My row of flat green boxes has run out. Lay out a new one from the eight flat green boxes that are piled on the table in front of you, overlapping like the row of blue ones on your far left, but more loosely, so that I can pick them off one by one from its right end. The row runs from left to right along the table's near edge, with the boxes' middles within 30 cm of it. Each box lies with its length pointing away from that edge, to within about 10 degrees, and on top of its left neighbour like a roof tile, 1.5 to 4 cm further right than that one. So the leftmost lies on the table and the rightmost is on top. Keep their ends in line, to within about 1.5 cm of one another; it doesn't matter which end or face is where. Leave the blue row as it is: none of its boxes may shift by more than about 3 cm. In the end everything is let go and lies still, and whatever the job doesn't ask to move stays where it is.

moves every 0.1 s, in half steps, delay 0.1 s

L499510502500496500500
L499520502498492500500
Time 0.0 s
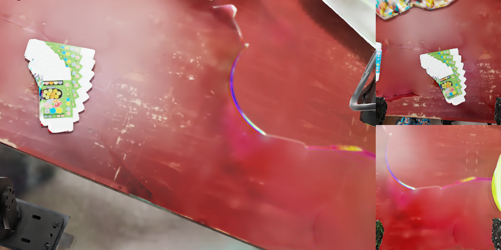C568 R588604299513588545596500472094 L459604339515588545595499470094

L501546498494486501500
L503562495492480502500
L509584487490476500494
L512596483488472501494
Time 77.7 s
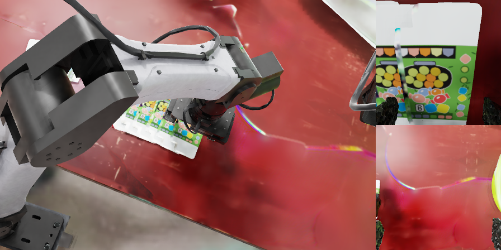C568 R588604299513588545596500472094 L532676316494600505593508465074

L358446560501434496500
L326456571499412494500
L323470574500400494500
L331486567500390492500
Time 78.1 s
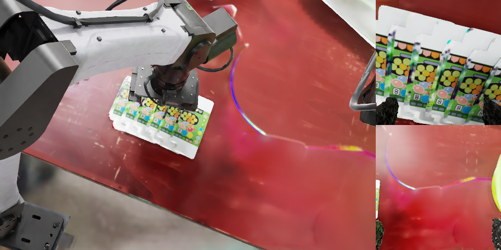C568 R588604299513588545596500472094 L507670329494600504600506504074

L345494564501384489500
L364502557505382486500
L379504553506382484500
L401508541506388484500
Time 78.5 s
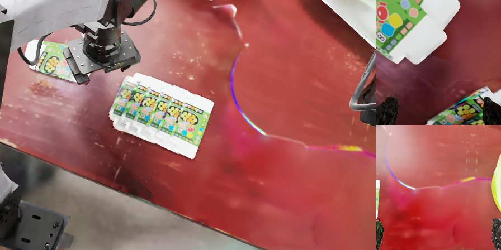C568 R588604299513588545596500472094 L482671341493600502580505560074

L419510537506394484500
L442516523504412484500
L455524511502426485500
L474528496499448488500
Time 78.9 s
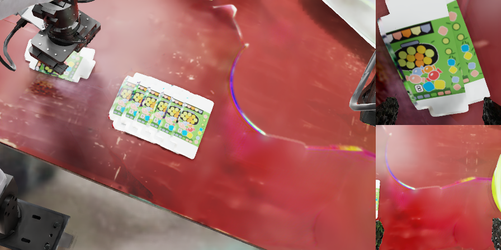C568 R588604299513588545596500472094 L469672348495600505545498589074

L487530489496464491500
L496524484494478491500
L499522482492486492500
L499520480492490492500
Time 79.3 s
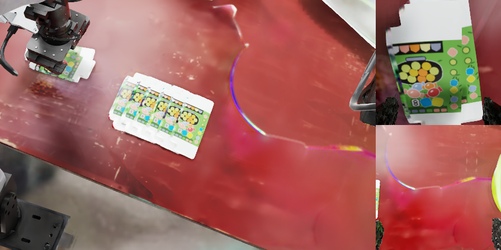C568 R588604299513588545596500472094 L467674349495600506534496594074

L499518478492492492500
L499516478492492492500
L497516478490492494500
L497514480492492494500
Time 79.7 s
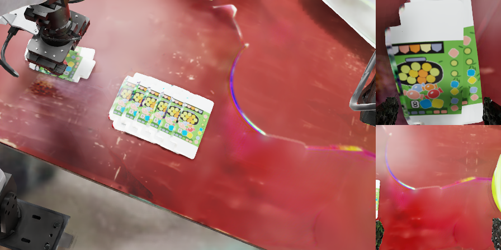C568 R588604299513588545596500472094 L467675349496600506534496594074

L497514480492492494500
L499512482492494494500
L501506487495496495500
L503502495
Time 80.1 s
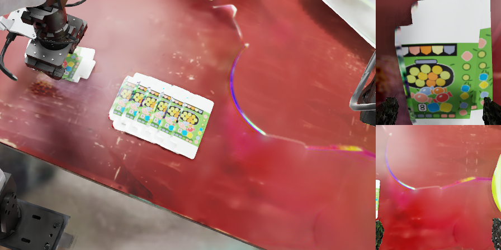C568 R588604299513588545596500472094 L467676347498600503531498595074

L501502496
L499502496
L497502497
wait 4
L500502500
L500506502
L502508501500500500500
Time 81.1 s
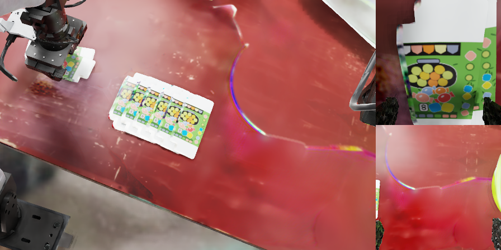C568 R588604299513588545596500472094 L467677346498600502530499595074

L503508503
L503506503
L504506507
L504506507
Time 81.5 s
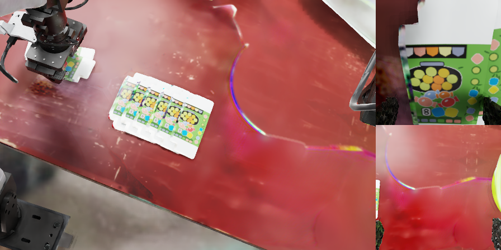C568 R588604299513588545596500472094 L467678346498600501530500595074

L504504507
L504502507
L504502507
L504502507504498499495
L504502507504498499495
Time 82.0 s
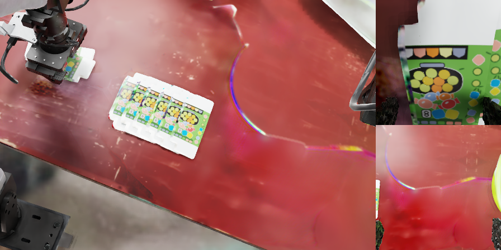C568 R588604299513588545596500472094 L467678346498600501530500595073

L503502505504498499492
L502502501502500500492
L502500500500500500492
L499500496498500500492
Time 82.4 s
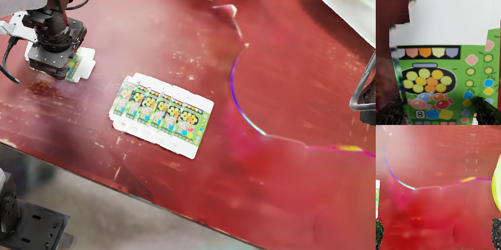C568 R588604299513588545596500472094 L467679347499600503530497595061

L499500494498500500492
L499500494496500501492
L499500494496500501495
L498500492496500501495
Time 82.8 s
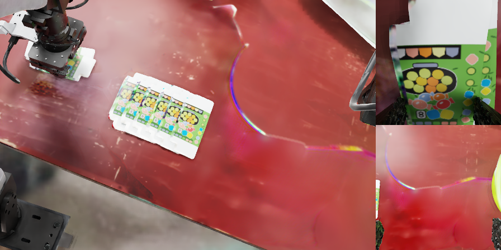C568 R588604299513588545596500472094 L467679347499600503530497596059

L499500494496500501506
L499500494
L499500494
L499500494
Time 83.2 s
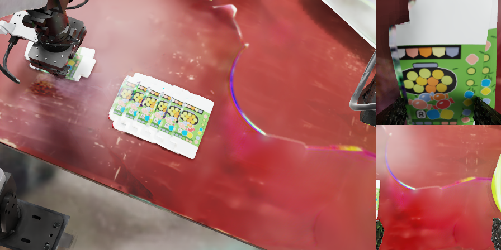C568 R588604299513588545596500472094 L467679347499600503529497596059

L499500494
L499500494
L499500494
L499500494
L499500494
L499500494
L499500494
L499500494
L499500494
L497486488496500501504
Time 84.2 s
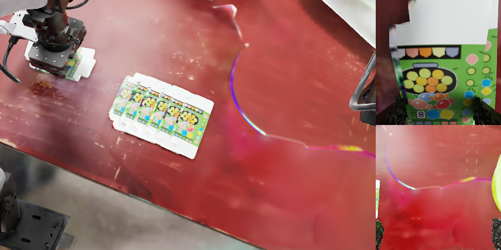C568 R588604299513588545596500472094 L467679347499600503529498596059

L496472483494500501500
L517458477495508503500
L540446480500514502500
L587440478510534500500
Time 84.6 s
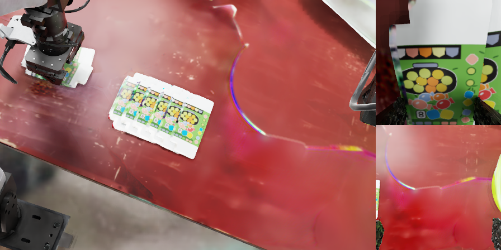C568 R588604299513588545596500472094 L467677340496600492531509595059

L624436477518550498500
L651438470521568495500
L663442469521578493500
L665454467520590491500
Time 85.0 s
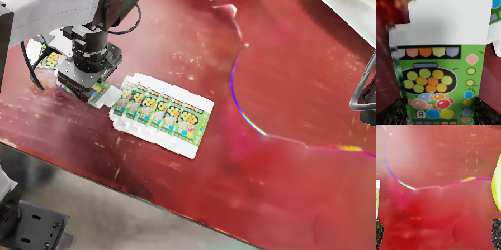C568 R588604299513588545596500472094 L488673330492599491560512579059

L665464467516600490500
L654484465511606493500
L646496467509610494500
L633500473509608494500
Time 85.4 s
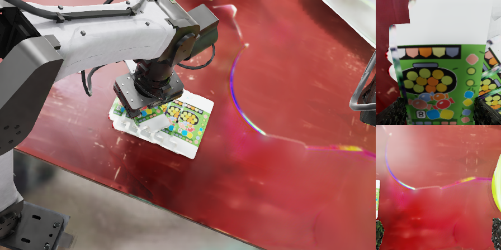C568 R588604299513588545596500472094 L510671320490599495589511544059

L627500478508606492500
L613502490510598489500
L602508495510592489500
L581510502512576489500
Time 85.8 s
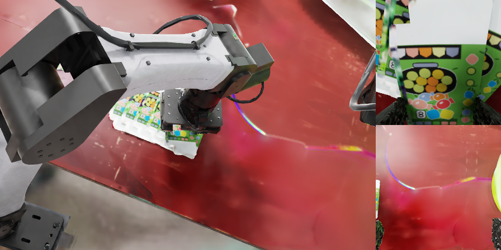C568 R588604299513588545596500472094 L528674312488599496599512491059

L570510507511562487500
L555506515513544486500
L550504520513530484500
L546502519513520484500
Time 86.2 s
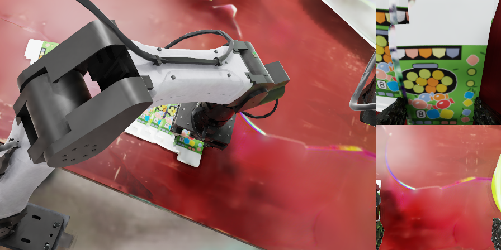C568 R588604299513588545596500472094 L531677310486599497595513471059

L546500517512516483500
L548500517512514483500
L548498517512512483500
L548498517512512483500
